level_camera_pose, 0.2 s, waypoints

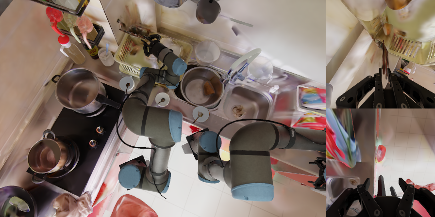R 738 947 -82, -4 100 -2, -31 -3 -95, 88. L -106 889 649, -63 29 73, -56 48 -67, 20. Camera 1171, 0 97 26, 100 0 0
R684737229496600498469497405088 L473722412437529573444548433020

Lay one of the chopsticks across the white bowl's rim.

L471723415437529572443547432020
